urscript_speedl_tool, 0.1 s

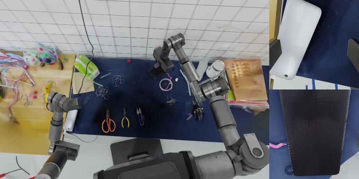R 176 1230 542, 1 100 0, -51 0 86, 80. L -378 1185 241, 0 100 0, 98 0 21, 61. Camera 1287, 0 95 30, 100 0 0

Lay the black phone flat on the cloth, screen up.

speedl(in_tool([0.023, -0.018, -0.048, 0.00, 0.00, 0.00]), a=5) # right
rq_move(0) # right
speedl(in_tool([0.000, 0.000, 0.000, 0.00, 0.00, 0.00]), a=5) # left
rq_move(64) # left
